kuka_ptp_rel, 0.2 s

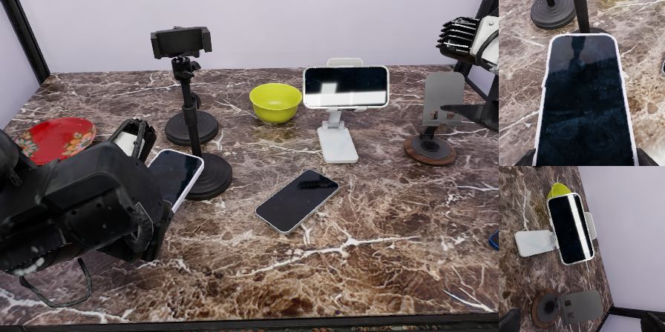R joints 46 41 36 -22 17 -54, 241 -244 236, 82 37 -43, 54 -29 79, 94. L joints -82 73 34 -28 -44 -51, 149 172 92, 72 -19 -67, -33 -94 -10, 76. Camera -157 32 435, 75 -1 -66, -2 -100 -1

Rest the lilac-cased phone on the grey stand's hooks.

R: PTP_REL {A1 -14.51, A2 -1.57, A3 -3.56, A4 0.73, A5 -19.70, A6 -8.54}
R: GRIP(94.6)
L: PTP_REL {A1 -0.78, A2 1.35, A3 6.20, A4 1.33, A5 2.78, A6 13.66}
L: GRIP(61.1)
